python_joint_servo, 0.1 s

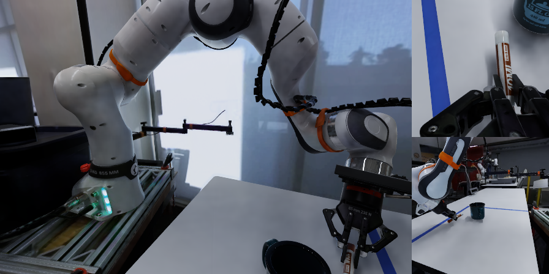R joints 5 49 -2 -91 -35 111 -37, 586 -105 31, -32 -58 -75, -88 48 1, 17. Camera 348 -484 400, -16 95 -28, 99 16 -1
arm.servo_j([0.079, 0.847, -0.042, -1.594, -0.619, 1.935, -0.641])
arm.gripper.move(0.017)

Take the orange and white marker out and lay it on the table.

arm.servo_j([0.073, 0.859, -0.040, -1.594, -0.612, 1.966, -0.633])
arm.gripper.move(0.000)
